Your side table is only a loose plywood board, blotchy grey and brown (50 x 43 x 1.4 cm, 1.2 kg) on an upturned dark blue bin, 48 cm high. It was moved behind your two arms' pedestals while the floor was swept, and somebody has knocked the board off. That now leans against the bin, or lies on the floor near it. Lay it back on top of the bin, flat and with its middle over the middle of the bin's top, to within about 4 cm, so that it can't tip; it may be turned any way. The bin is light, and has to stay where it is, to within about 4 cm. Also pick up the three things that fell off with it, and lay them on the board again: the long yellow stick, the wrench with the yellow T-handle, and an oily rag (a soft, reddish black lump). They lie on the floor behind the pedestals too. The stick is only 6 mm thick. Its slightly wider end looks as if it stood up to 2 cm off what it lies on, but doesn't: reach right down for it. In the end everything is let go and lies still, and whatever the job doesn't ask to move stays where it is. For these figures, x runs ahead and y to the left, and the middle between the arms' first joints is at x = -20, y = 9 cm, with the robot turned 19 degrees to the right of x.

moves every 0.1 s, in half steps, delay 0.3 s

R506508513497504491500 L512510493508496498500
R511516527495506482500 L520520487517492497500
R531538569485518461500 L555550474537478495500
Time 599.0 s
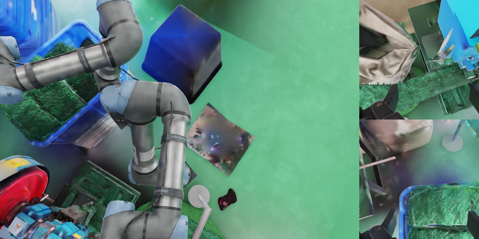C578 R316712316464589470436501577087 L436711172465589470434499575088

R549554597477526444500 L580572467550466493500
R568566622470536437500 L604590466558458493500
R575564619470538440500 L604588473555458493500
R585562618472540448500 L606586484548458496500
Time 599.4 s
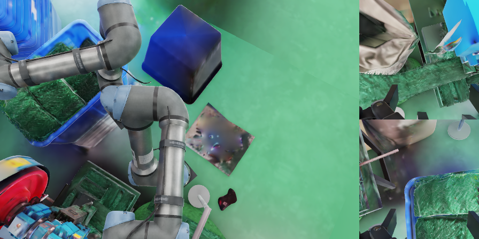C578 R320717323477591467443515581087 L442717170469593481428490569088

R590562615471542450500 L605586490545456497500
R597560610472542455500 L605586500540456498500
R600562607473544458500 L606586503537454498500
R603562605475544462500 L607586509533454498500
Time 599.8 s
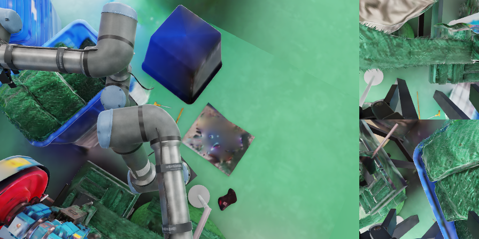C578 R334729345501588453475546585087 L461733165474596506413474541088

R606560601477546463500 L606586510533452498500
R611558597479548467500 L606584517530452498500
R613556597479550467500 L608584519530452498500
R618558593479550470500 L607584523526452498500
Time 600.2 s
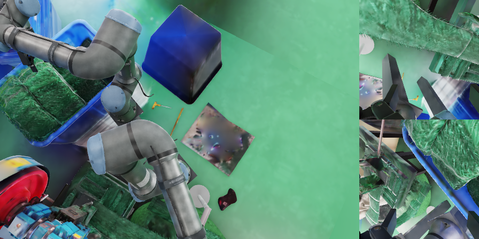C578 R352740365507577437513562578087 L480749166472594520405470508088

R619558588479550470500 L606584525526452498500
R624560580483552472500 L605584529526450498500
R625560576484552470500 L606584532526450498500
R629562569483552472500 L607586535526450498500
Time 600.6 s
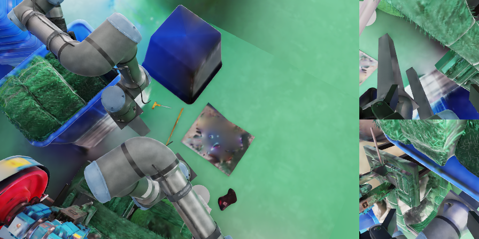C578 R370749380502568427544565562087 L497762168466590526407472478088

R629564566482554473500 L607588537524448497500
R631570560482556473500 L606592539524448497500
R630574557483556475500 L605594541524446497500
R629580552484556473500 L604598542523448498500
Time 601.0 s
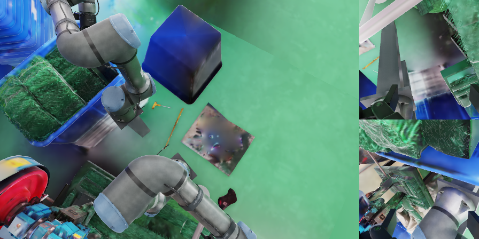C578 R396762396487560421574559532087 L518779175458586528421480442088

R627582548486556474500 L606598544523448498500
R623592539486556474500 L602602546523448498500
R622598533485556476500 L601604547524448497500
R617606522488554475500 L597606550522448496500
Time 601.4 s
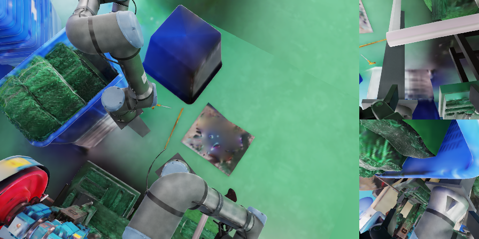C578 R419775406468555423588547497087 L538796182450583525444492417088

R616610517488554475500 L597606550521448494500
R610618504489554473500 L591608551521448494500
R606622496489554473500 L590610552521450494500
R596628485490552472500 L587612553521450494500
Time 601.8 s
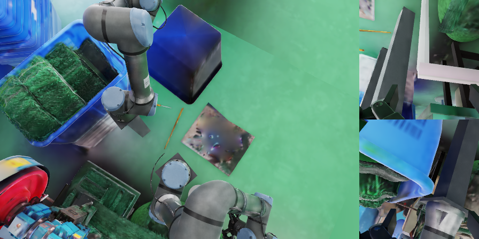C578 R441793411451555433587531462087 L556815191445581520474506404088

R590630480492550473500 L587614553519450493500
R582636470490552472500 L584616554519448493500
R579638468493552471500 L582618554519448493500
R573640462491552470500 L581620556520448492500
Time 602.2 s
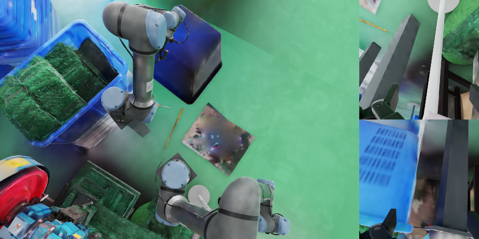C578 R460816410441561447573513433087 L572835200442581512506519402088

R571640461493552471500 L579622557520450492500
R568642456493552471500 L578624556520450492500
R566642455494552470500 L578626556517448492500
R563644453494552470500 L575628557518448491500
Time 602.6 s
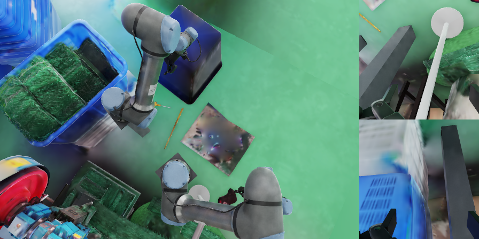C578 R473838406438569462552500415087 L585854209444582504535528411088

R563642453495552471500 L572626557518450491500
R563644453497552472500 L571626556518450491500
R561642452495552471500 L572626555517450492500
R559642450495552471500 L569628555516450491500
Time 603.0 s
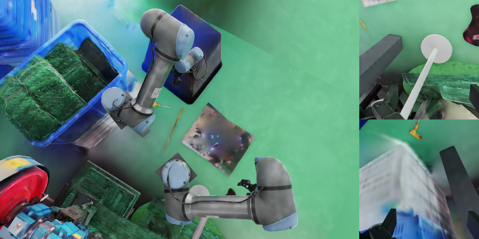C578 R486867397444581481516489402087 L601879220449586496566535433088

R560642449495552471500 L569628555516452491500
R564644451497552469500 L568628557517450489500
R563644453497552469500 L569626555518450491500
R563644455495552468500 L566628556519450489500
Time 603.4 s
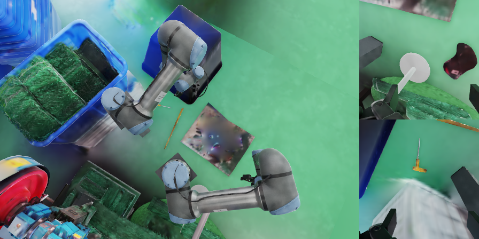C578 R496889389454589494485486402087 L613899229455589491583537457088

R564646458495552468500 L566626556518450488500
R563646463495552468500 L563628556518450488500
R564646465498550467500 L562626555516450487500
R561648469499550468500 L556630554516452487500
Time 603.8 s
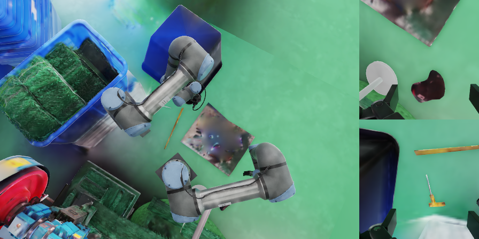C578 R509919380476597505448492415087 L627925240466593488594533494088

R559650469500548467500 L552630551515452488500
R548644474502542472500 L540628541512458489500
R540636479501534477500 L528624533511466491500
R524606489502522487500 L509602518507480493500
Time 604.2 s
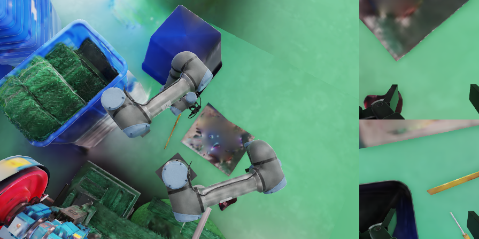C578 R519942375496600508426502433087 L637945249477597489594525522088

R514584493501514491500 L503580509504488498500
R504548498 L496548502
R504532498 L496532499
R500512500 L496514499
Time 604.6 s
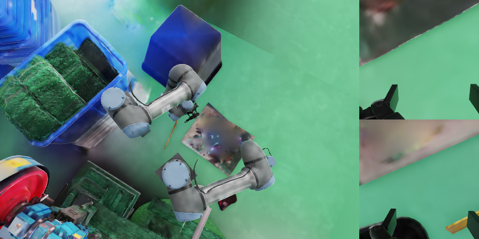C578 R527968371513599508414515452087 L643968256485599492588517545088

R500506500 L496508499
hold
hold
hold
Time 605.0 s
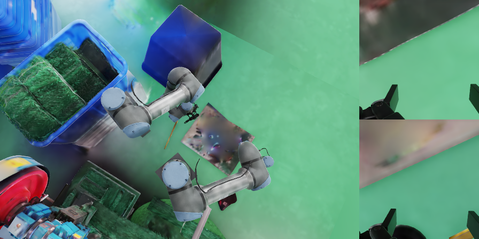C578 R528973371514599508413517453087 L643973256485599492587517546088

hold
R515512488 L482512512
R528524476 L469524525
R554544454 L443542546
R568556444 L430554559501500498500
R561548452 L438546550
R539532466 L458532535
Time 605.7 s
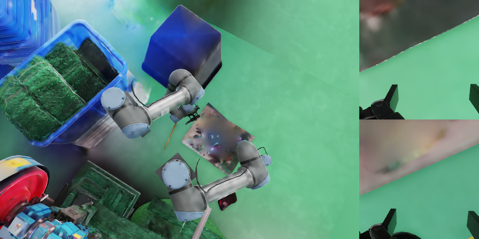C578 R530975369514599508413517453087 L641975258485599492587517546088

R514514486 L481512514
R506506494 L493506507
hold
hold
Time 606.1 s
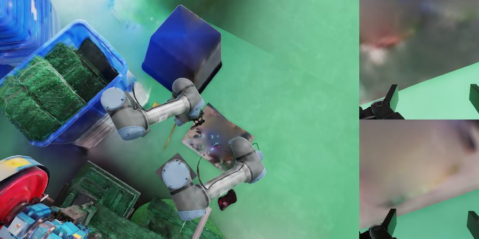C578 R540983361514599508413516453087 L630983266486599492587516547088

hold
hold
R504512501 L497510498
R509522501 L493520496
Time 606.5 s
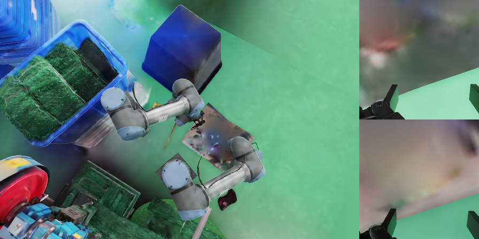C578 R541984360514599508413516453087 L629984267486599492587516547088

R507530500 L493528496
R501526498 L497526498
R497520498 L500520500
R498514499 L500512500
R501508496 L498506503
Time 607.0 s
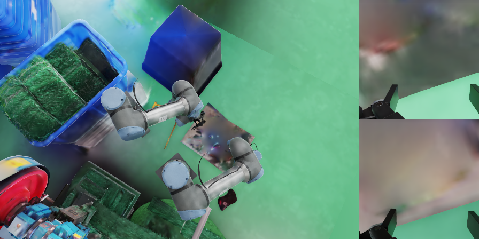C578 R542988360515599508413517453087 L629987267486599492587516546088

R503504495 L495502504
R506500492 L493500507
R507500493 L491500506
R509500494 L493500507
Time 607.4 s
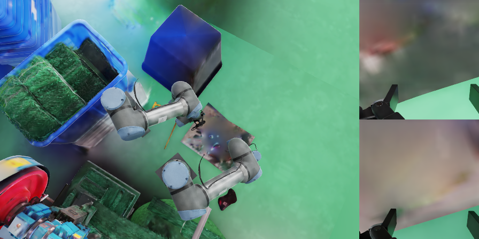C578 R542990360514599508413517453087 L628989267486599492587516546088

R511498498 L494500506
R511496498498500499500 L492502504501500503500
R513496499 L492502504
R513496499 L492502504
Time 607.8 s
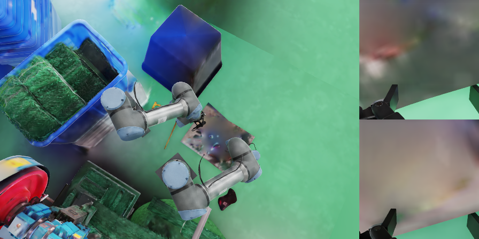C578 R543990359514599508413516453087 L627990267486599492587516546088

R512494501 L492502504
R512494501 L492502504
R512494501 L492502504
R513494502 L493502503
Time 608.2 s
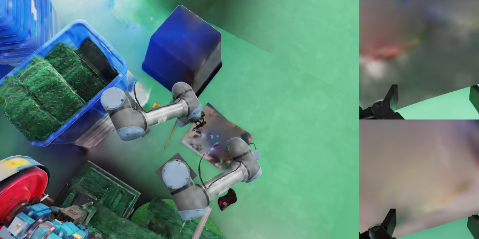C578 R543990358514599507413516453088 L626990268485599492587517546088

R513494502 L493502503
R513494502 L493502503
R513494502 L493502503
R513494502 L493502503
R513494502 L493502503
R513494502 L493502503
R513494502 L493502503
R513494502 L493502503
R514490500 L492496504
R516484498 L491490503
R516468498 L492474504
R517454499 L496460507
R519444501 L496452507
R517446499 L496452507
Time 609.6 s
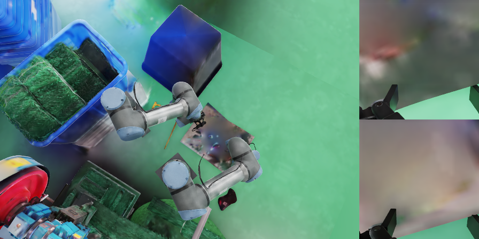C578 R543989358513599507413515453088 L626988267485599492587517546088

R517458499 L496464507
R517470499 L496476507
R517482499 L496490507
R517488499 L494496506
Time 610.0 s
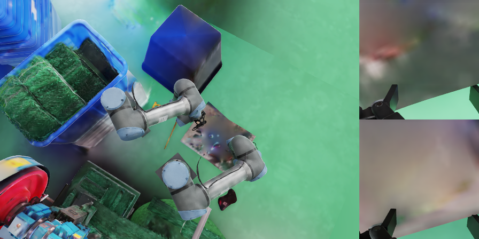C578 R543981358513599507413515453088 L626981267485599492587517546088

R517492499 L494500506
R517492499 L494500506
R517492499 L494500506
R517492499 L494500506
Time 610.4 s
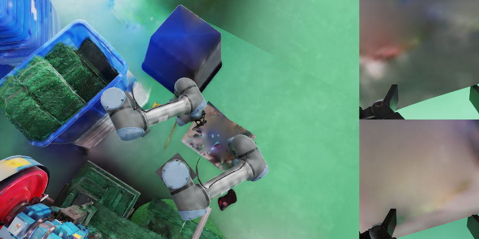C578 R543979358513599507413515453088 L626979268485599492587517546088

R517492499 L494500506
R516492501 L494500506
R516492501 L494500506
R517492499 L494500506
R517492499 L494500506
R517492499 L494500506
R517492499 L494500506
R515484503 L493490510
R514474504 L492480512
R512446511 L489452517
R511426517 L489432524
R508398524501502496500 L485402531
R506384528 L486388536
R503368531 L482372538
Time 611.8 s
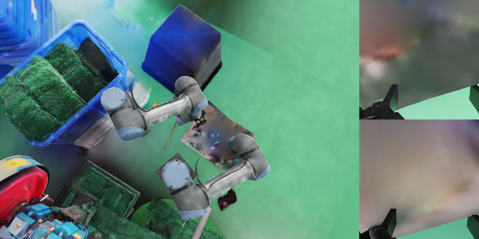C578 R542974359513599507413515453088 L625973268485599492587517546088

R503362531 L483368539
R502356533 L481360540
R501352534 L481356543
R500348536498502496500 L480350544
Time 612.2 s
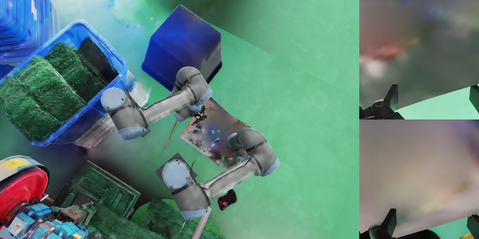C578 R540954364513599508413516454088 L623953273485598492587517546088

R500346536 L480350544
R501346534 L481350543502502501500
R500348533 L480350544
R497348534 L478350543
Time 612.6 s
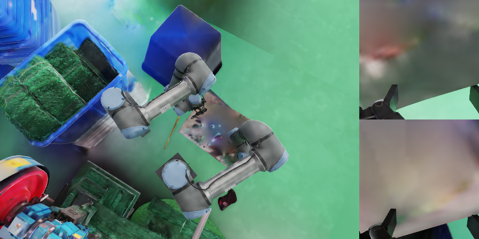C578 R538928371514599507413516454088 L621927279485599492587517546088

R497350534499502497500 L478350543
R497354537 L479356546
R494358542 L476358551
R489368553499502497500 L471370562
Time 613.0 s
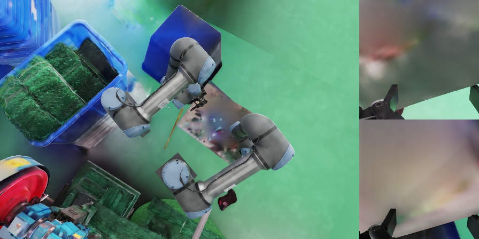C578 R537904377514599507412516454088 L619904285485599492588517545088

R485376562 L465376571502502501500
R478396577 L458394585
R477408581499504497500 L459408591
R470432593 L450428601
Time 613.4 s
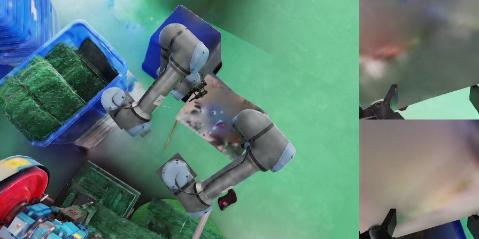C578 R534876386514599507412516455088 L615876293485598492588517545088

R473442592 L453442603502502501500
R469462597 L449458606
R471470594498504499500 L450468604
R471484594 L449480603
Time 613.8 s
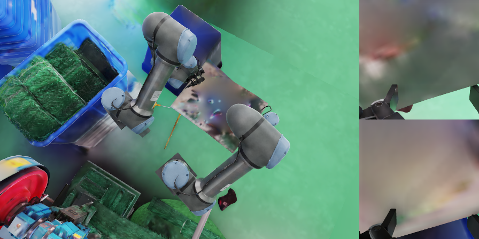C578 R528861402515599507411516457088 L608861308484598492588517544088

R475490589 L454486602503502499500
R475496589 L453492601
R474500586499502497500 L454496599
R474504583 L453500596
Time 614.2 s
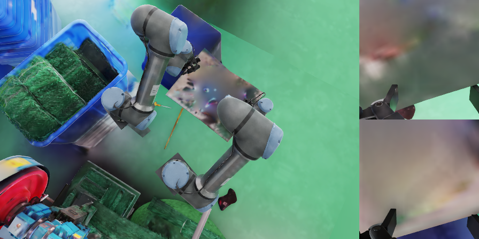C578 R522857417514599506411515458088 L601856323484598492589518543088

R470504588498504499500 L446500599502502501500
R474504583 L453500596
R471502587 L446498599
R475504582498502499500 L453500596
